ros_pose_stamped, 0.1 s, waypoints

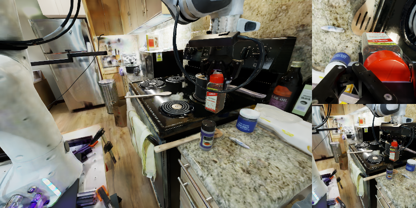R 595 -87 194, 2 -1 -100, -19 98 -1, 58. Camera 197 -389 356, 37 81 -45, 89 -44 -7
pose: {position: {x: 0.5955, y: -0.0872, z: 0.1944}, orientation: {x: -0.098, y: 0.995, z: -0.007, w: 0.009}}
gripper: {position: 0.0583}

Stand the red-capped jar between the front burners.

pose: {position: {x: 0.5938, y: -0.0558, z: 0.2024}, orientation: {x: -0.093, y: 0.996, z: -0.001, w: -0.001}}
gripper: {position: 0.0179}
